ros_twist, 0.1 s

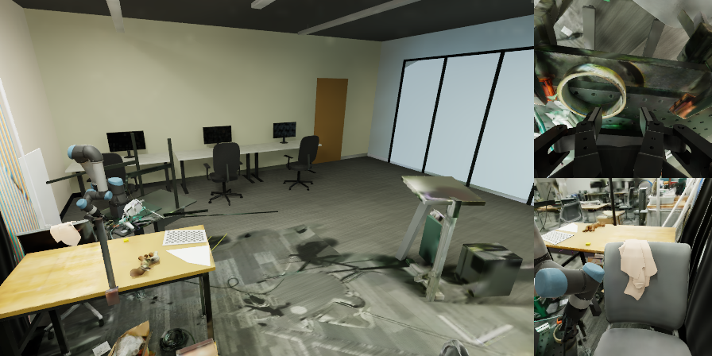R 175 26 -91, -57 -10 -82, 18 -98 0, 44. Camera 1218 2457 1076, -80 -50 -33, -53 85 0

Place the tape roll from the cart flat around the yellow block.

twist: {linear: {x: 0.004, y: 0.005, z: -0.005}, angular: {x: 0.00, y: 0.00, z: 0.00}}
gripper: {position: 0.044}
